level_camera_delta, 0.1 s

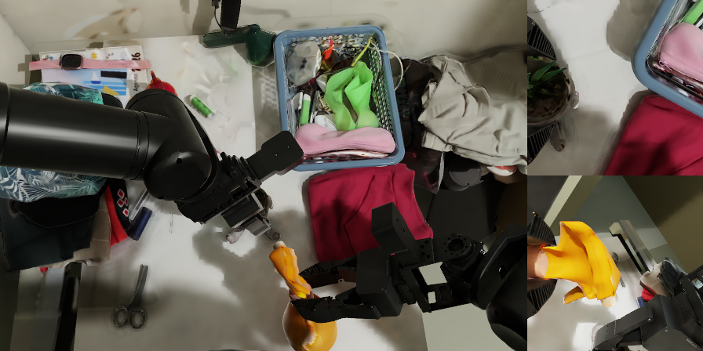R 79 715 54, -85 52 -11, 19 49 85, 35. L 1 804 214, 22 97 14, 52 0 -85, 64. Camera 855, 3 95 32, 100 -3 0

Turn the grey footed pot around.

R500500500500500500485 L496497500501533500484
